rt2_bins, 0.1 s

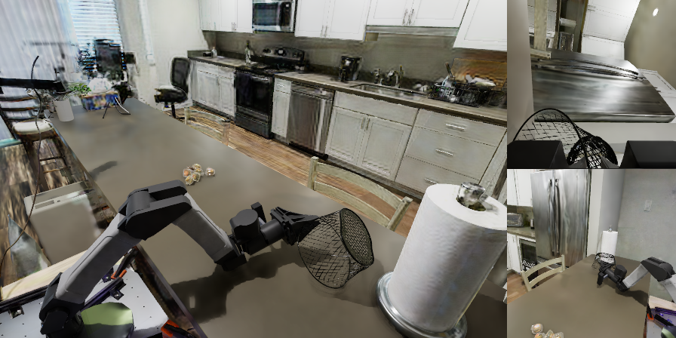R 578 -240 119, 94 -26 23, -17 24 96, 15. Camera 74 -534 578, 59 65 -48, 75 -66 3

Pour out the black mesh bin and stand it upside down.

0 127 130 126 131 129 128 206
